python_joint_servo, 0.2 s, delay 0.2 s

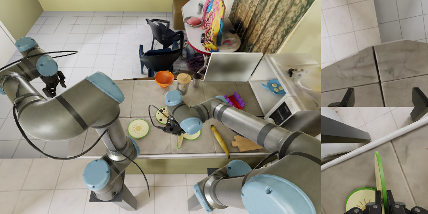R joints 117 -101 132 -114 -98 229, 241 -70 122, -5 -15 -99, 36 92 -16, 10. L joints -42 -92 -102 -78 90 -33, 430 581 242, 0 0 -100, 99 -17 0, 79. Camera -191 47 997, 57 -2 -82, -1 -100 1
right.servo_j([2.045, -1.763, 2.305, -1.997, -1.711, 3.999])
right.gripper.move(0.010)
left.servo_j([-0.738, -1.613, -1.773, -1.353, 1.571, -0.570])
left.gripper.move(0.079)

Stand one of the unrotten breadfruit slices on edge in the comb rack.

right.servo_j([1.987, -1.798, 2.331, -2.006, -1.665, 4.161])
right.gripper.move(0.009)
left.gripper.move(0.080)
